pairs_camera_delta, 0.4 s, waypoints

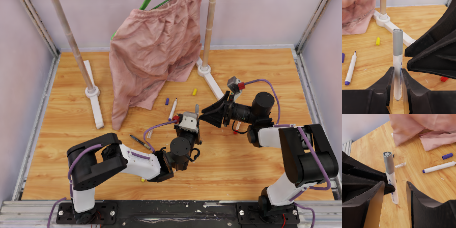R 116 -3 941, -96 -23 17, 27 -56 78, 34. L 85 20 946, 32 -82 48, 94 20 -27, 12. Camera 979, -3 -50 -86

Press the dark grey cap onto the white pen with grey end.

R: position x=+32 y=+27 z=-29 rotation rx=+2.6 ry=-1.3 rz=+2.1 grip=+1 | L: position x=-29 y=+23 z=+40 rotation rx=-17.2 ry=-8.7 rz=+11.4 grip=-12
